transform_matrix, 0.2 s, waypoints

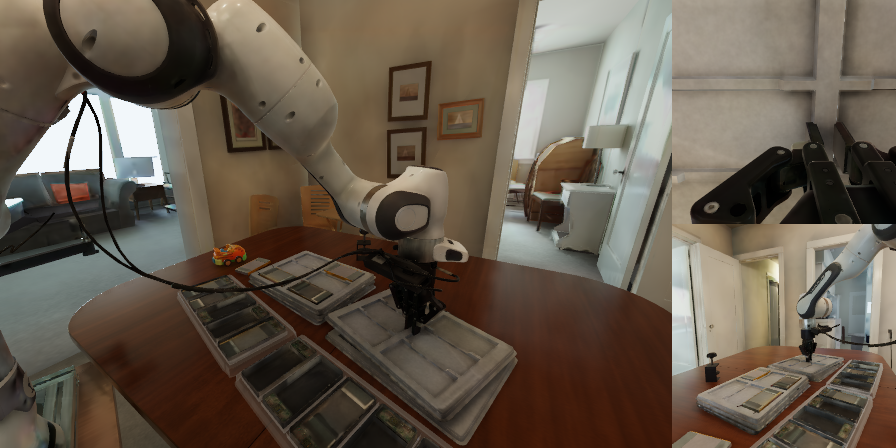R 643 -223 45, -4 -1 -100, 10 99 -1, 16. Camera 181 -494 438, 64 72 -29, 74 -67 -2
matrix: -0.994 0.103 -0.037 0.643 0.104 0.995 -0.009 -0.223 0.036 -0.013 -0.999 0.045; gripper: 0.016

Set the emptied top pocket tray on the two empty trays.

matrix: -0.994 0.104 -0.018 0.652 0.104 0.994 -0.014 -0.224 0.016 -0.015 -1.000 0.044; gripper: 0.000
